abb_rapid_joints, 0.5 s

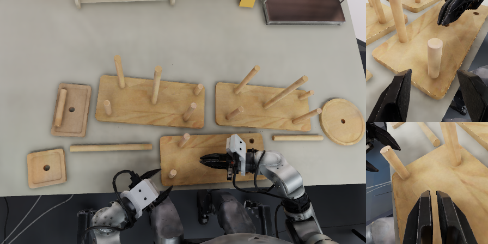R joints -21 -16 19 -19 19 56 51, 224 39 42, 8 91 -40, 89 -24 -38, 5. L joints 33 36 21 -33 -24 14 -59, 172 147 52, 53 -74 -41, -80 -60 5, 45. Camera 146 204 704, 26 -15 -95, 0 -99 16
T_ROB_R: MoveAbsJ [-21.2,-16.4,19.4,-18.8,18.5,56.2,50.7], vmax, fine, tool0;
T_ROB_R: g_MoveTo 4.9;
T_ROB_L: MoveAbsJ [33.1,35.7,20.6,-32.8,-24.1,13.6,-58.6], vmax, fine, tool0;
T_ROB_L: g_MoveTo 45.3;

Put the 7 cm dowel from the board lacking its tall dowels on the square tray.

T_ROB_R: MoveAbsJ [-19.6,-16.0,21.3,-14.9,16.6,51.3,50.6], vmax, fine, tool0;
T_ROB_R: g_MoveTo 4.2;
T_ROB_L: MoveAbsJ [28.7,35.0,14.7,-32.6,-21.8,15.9,-55.0], vmax, fine, tool0;
T_ROB_L: g_MoveTo 29.6;
